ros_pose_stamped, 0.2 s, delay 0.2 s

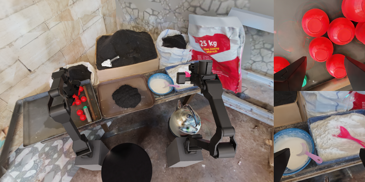R 348 -304 281, 77 1 -64, 1 -100 -1, 86. L 347 426 62, -2 0 -100, 99 -15 -2, 46. Camera -169 16 948, 53 -2 -85, -3 -100 0
right_pose: {position: {x: 0.3478, y: -0.3038, z: 0.2812}, orientation: {x: -0.906, y: -0.002, z: -0.423, w: 0.006}}
right_gripper: {position: 0.0860}
left_pose: {position: {x: 0.3467, y: 0.4261, z: 0.0623}, orientation: {x: -0.757, y: -0.654, z: 0.008, w: 0.006}}
left_gripper: {position: 0.0456}

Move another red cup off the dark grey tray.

right_pose: {position: {x: 0.3477, y: -0.3038, z: 0.2814}, orientation: {x: -0.906, y: -0.002, z: -0.423, w: 0.005}}
left_pose: {position: {x: 0.3418, y: 0.4246, z: 0.0509}, orientation: {x: -0.757, y: -0.653, z: 0.008, w: 0.006}}
left_gripper: {position: 0.0464}
